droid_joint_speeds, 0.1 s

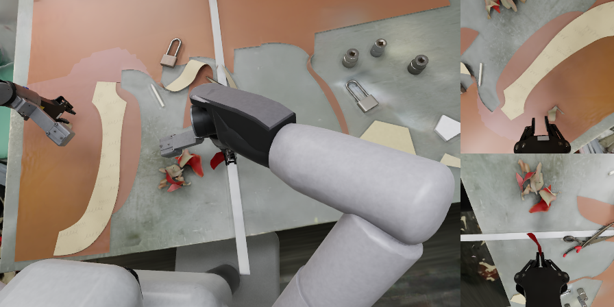R joints 134 26 -135 -107 64 43 48, 373 -105 99, 5 -2 -100, 99 12 5, 3. L joints -119 60 128 -81 -5 -23 -70, 486 384 87, 17 0 -99, -75 64 -13, 25. Camera 148 -206 852, 28 14 -95, 4 -99 -13

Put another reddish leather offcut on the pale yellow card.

[0.16, 0.27, -0.31, -0.05, -0.47, -0.45, 0.15, 1.00, 0.00, -0.09, -0.02, -0.27, -0.05, 0.34, -0.01, 0.65]
